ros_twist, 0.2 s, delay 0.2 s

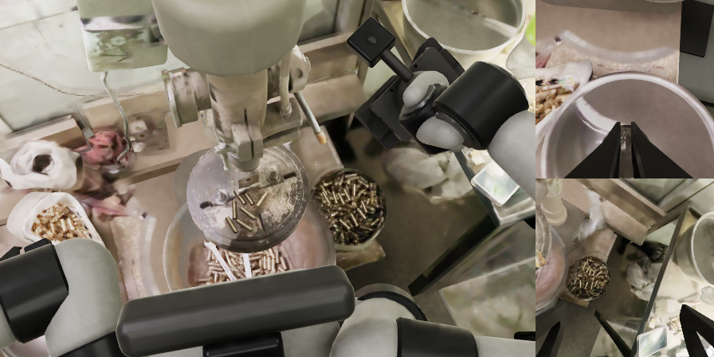R 286 -257 619, 60 -2 -80, 47 -80 37, 89. L 237 351 232, 12 -53 -84, -97 -25 2, 8. Camera -78 -10 1203, 42 -8 -91, -19 -98 0

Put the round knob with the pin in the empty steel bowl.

right_twist: {linear: {x: 0.000, y: 0.000, z: 0.000}, angular: {x: 0.00, y: 0.00, z: 0.00}}
right_gripper: {position: 0.089}
left_twist: {linear: {x: -0.017, y: 0.032, z: -0.058}, angular: {x: 0.05, y: 0.04, z: 0.04}}
left_gripper: {position: 0.000}
